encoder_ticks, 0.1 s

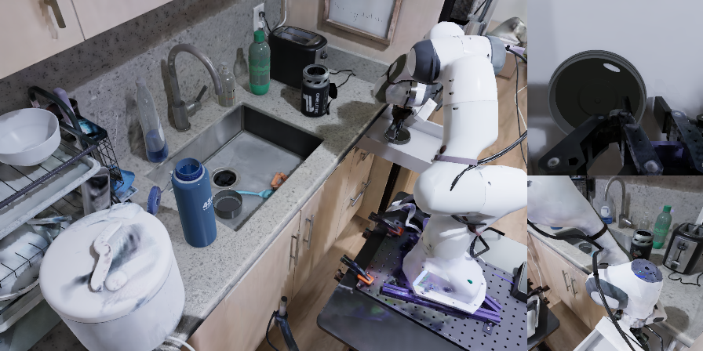R joints -53 43 -9 -104 12 146 -69, 309 -559 52, 0 1 -100, 2 100 1, 31. Camera 49 772 1095, 39 -58 -71, -83 -56 0
1451,2536,1944,867,2180,3711,1265,31

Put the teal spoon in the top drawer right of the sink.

1473,2405,1919,829,2149,3613,1287,30
